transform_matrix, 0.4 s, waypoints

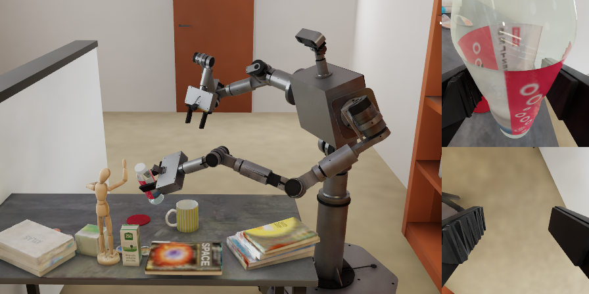R 356 -454 202, 27 1 -96, 57 -81 15, 72. L 692 33 159, 66 -61 -43, -40 -78 49, 54. Camera 997 1678 894, -32 -88 -34, -94 34 0
right matrix: 0.774 0.573 0.270 0.356 0.592 -0.806 0.015 -0.454 0.226 0.149 -0.963 0.202; gripper: 0.072
left matrix: 0.631 -0.401 0.664 0.692 0.153 -0.775 -0.613 0.033 0.760 0.489 -0.428 0.159; gripper: 0.054

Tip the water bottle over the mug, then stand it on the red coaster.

right matrix: 0.774 0.573 0.269 0.354 0.592 -0.806 0.014 -0.454 0.224 0.149 -0.963 0.201
left matrix: 0.360 -0.544 0.758 0.730 -0.118 -0.833 -0.541 0.023 0.925 0.105 -0.364 0.149; gripper: 0.043
